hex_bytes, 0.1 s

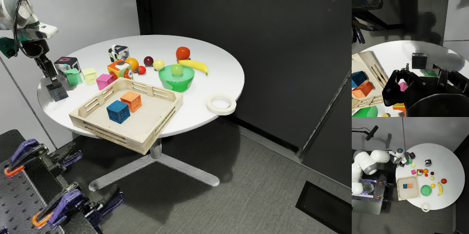R -497 403 697, 0 100 0, -70 0 71, 82. Camera 483, -1 65 76, 100 1 0

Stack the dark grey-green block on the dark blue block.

8037FF8347F480280E109
